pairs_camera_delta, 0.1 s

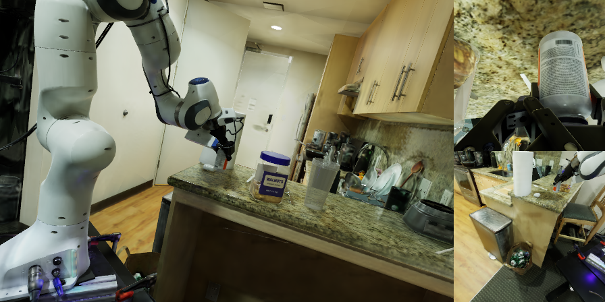R -11 21 1095, 23 72 65, -75 -29 59, 51. Camera 339, 23 -96 -19

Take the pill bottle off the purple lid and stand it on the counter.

position x=-1 y=+22 z=+9 rotation rx=+1.0 ry=-0.4 rz=-1.1 grip=-41
